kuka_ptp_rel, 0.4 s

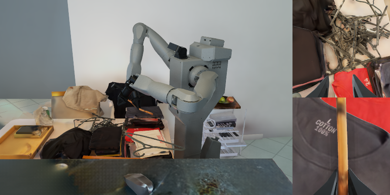R joints 35 -152 4 131 -61 16 20, 340 -212 162, -12 46 -88, 97 24 -1, 14. L joints 88 48 -84 -116 139 40 -50, 560 12 324, 39 -43 -81, -52 -83 19, 32. Torso joints -343. Base. Head -6 64. Camera 983 1616 963, -34 -88 -34, -93 36 0

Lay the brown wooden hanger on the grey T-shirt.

R: PTP_REL {A1 1.40, A2 0.15, A3 0.00, A4 0.50, A5 0.99, A6 -0.32, A7 -1.79}
R: GRIP(0.0)
L: GRIP(32.8)
